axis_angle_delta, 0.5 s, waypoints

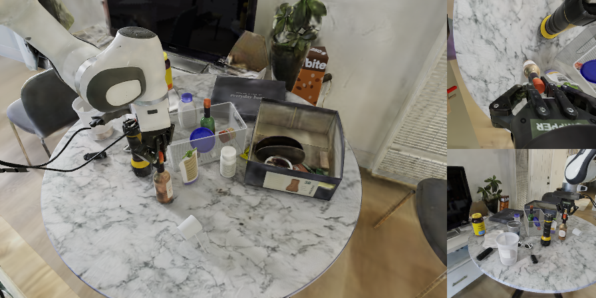R 474 -14 160, -3 0 -100, 99 16 -3, 24. Camera 133 -467 742, 58 41 -70, 60 -80 2

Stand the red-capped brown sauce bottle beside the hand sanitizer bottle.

position: 0.5 -0.1 -0.2; rotation: -0.03 -0.99 0.15 1.5; gripper: 0.0
